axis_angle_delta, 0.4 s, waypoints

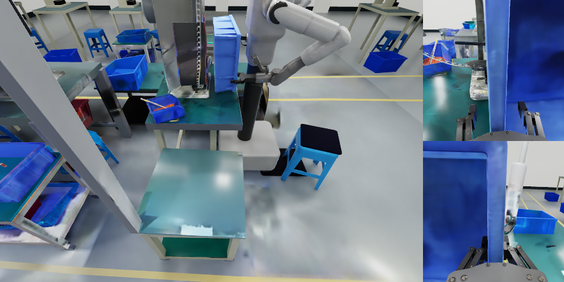R 187 -251 219, 99 8 9, 8 -100 5, 19. L 167 166 104, 99 -8 -7, -7 -99 8, 63. Camera 276 1208 622, 1 -70 -71, -100 -2 0

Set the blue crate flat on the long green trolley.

right position: 0.0 0.0 0.0; gripper: 0.0
left position: -5.5 1.8 0.9; rotation: 0.16 -0.99 0.06 1.4; gripper: 6.4
